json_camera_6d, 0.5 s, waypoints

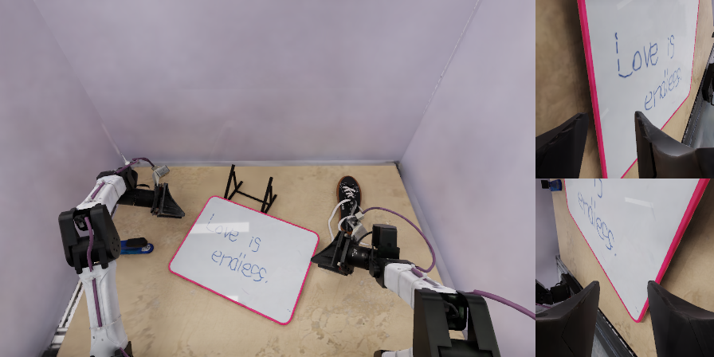R 149 237 817, -76 -4 65, 55 51 66, 42. L -294 116 946, 88 16 44, 46 -24 -85, 41. Camera 876, -1 -65 -76
{"right": {"position": [0.149, 0.237, 0.817], "rotation": [0.358, -0.858, 0.368, 0.546, 0.512, 0.663], "gripper": 0.042}, "left": {"position": [-0.294, 0.116, 0.946], "rotation": [0.036, -0.958, 0.284, 0.464, -0.236, -0.854], "gripper": 0.041}}

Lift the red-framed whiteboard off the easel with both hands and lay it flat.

{"right": {"position": [0.159, 0.277, 0.837], "rotation": [0.490, -0.795, 0.358, 0.586, 0.604, 0.539], "gripper": 0.042}, "left": {"position": [-0.293, 0.141, 0.963], "rotation": [0.088, -0.936, 0.342, 0.482, -0.261, -0.837], "gripper": 0.041}}
